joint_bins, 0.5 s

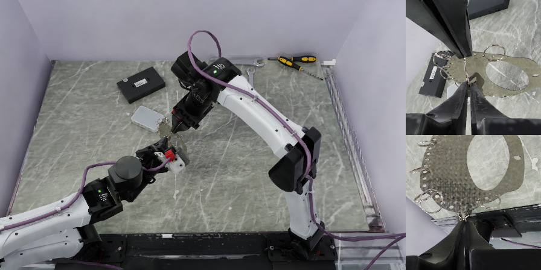R joints 45 118 127 -79 -7 84, 280 55 226, 15 32 -94, -58 -74 -34, 2. L joints -57 51 25 17 -24 36, 245 88 211, 83 -54 -14, -49 -59 -64, 3. Camera -177 10 952, 51 -3 -86, -1 -100 3

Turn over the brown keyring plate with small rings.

128 131 134 124 128 128 0 129 129 128 128 129 130 0
